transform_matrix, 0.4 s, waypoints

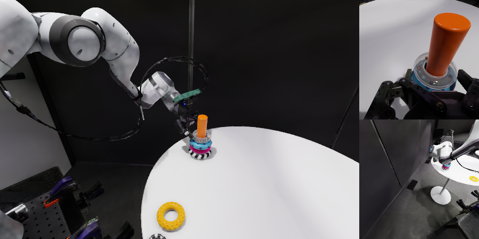R 699 -73 97, 1 -83 -55, -100 -2 2, 88. Camera 186 -487 528, 60 64 -48, 72 -69 -1
matrix: 0.024 -1.000 0.008 0.699 -0.554 -0.020 -0.832 -0.073 0.832 0.016 -0.554 0.097; gripper: 0.088

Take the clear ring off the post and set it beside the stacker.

matrix: 0.014 -1.000 0.007 0.694 -0.561 -0.014 -0.828 -0.075 0.828 0.008 -0.561 0.095
